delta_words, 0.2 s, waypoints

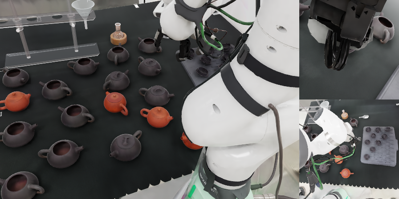R 89 553 819, -13 94 31, -84 -27 46, 67, tips -12 -85 261, -13 10 267, -38 -48 187, -55 -49 184, -73 -50 175. Camera 724, 2 70 71, 100 -4 0

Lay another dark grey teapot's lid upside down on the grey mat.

R left 25 up 3 away 11 tipaway 10 ccw 5 tipright 7 open 6t500501500
